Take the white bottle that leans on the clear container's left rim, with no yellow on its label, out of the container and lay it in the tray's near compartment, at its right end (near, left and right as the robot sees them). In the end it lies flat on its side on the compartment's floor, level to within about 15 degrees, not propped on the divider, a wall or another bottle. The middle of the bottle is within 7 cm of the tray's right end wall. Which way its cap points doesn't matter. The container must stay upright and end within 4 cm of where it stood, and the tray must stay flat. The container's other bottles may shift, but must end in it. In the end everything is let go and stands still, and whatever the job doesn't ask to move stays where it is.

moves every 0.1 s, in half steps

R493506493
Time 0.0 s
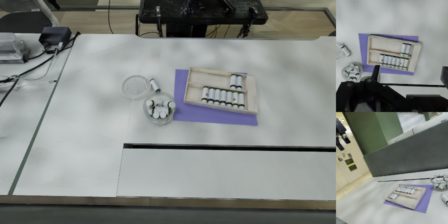C563 R570528395490599486599509493083e558459523

R487512487500498500500
R467528467499494497500
R446542448499490497500
R417562425498484496500
R400578409499478494500
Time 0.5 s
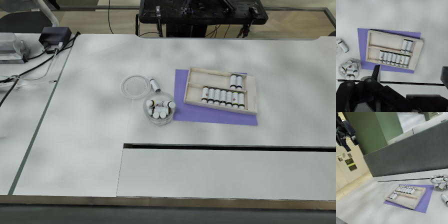C563 R563534387493599485600507497083e557457517

R388590397499474494500
R384596392499470494500
R385598390499466494491
R388596387498462492491
R394592381498460489483
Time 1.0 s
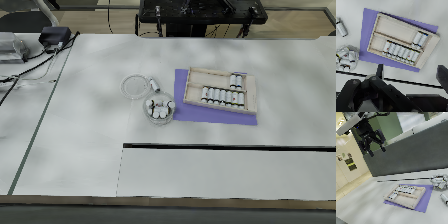C563 R542553370501598482599502517073e552453495

R395592375496460488491
R397594372496458488482
R398598370498458489490
R400602368497458491482
R399604365495458490491
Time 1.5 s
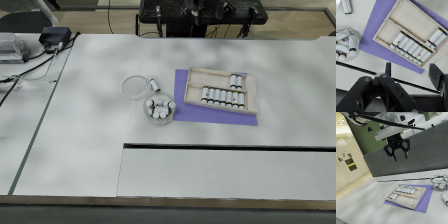C563 R523571351513597482591495540049e547457466

R399610365495460490487
R400614368495462490495
R406618373498464489495
R415620374498466489500
R431618382498472489500
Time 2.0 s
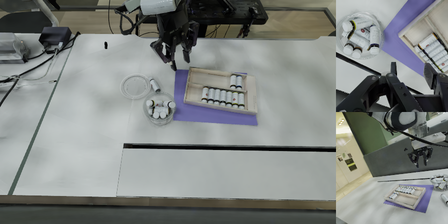C563 R506592333521597484581492559039e539473438

R444614388496476488500
R464600408495480490500
R479586422497484491500
R492560442497488491500
R499538457495492492500
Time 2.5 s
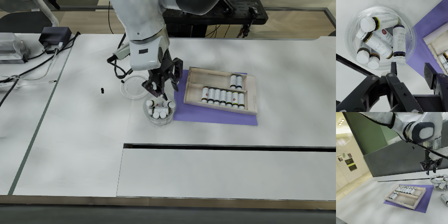C563 R500611321525596486575490566039e531491424

R502514471495494492500
R501500479497496493500
R501492484497496493500
R500490488497498493500
R501492491497498493500
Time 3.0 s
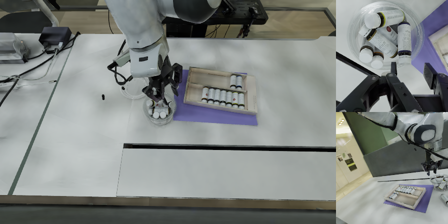C563 R500613319526596486574490567039e530495422

R503494492499498494500
R502496494
R500498496
hold
hold
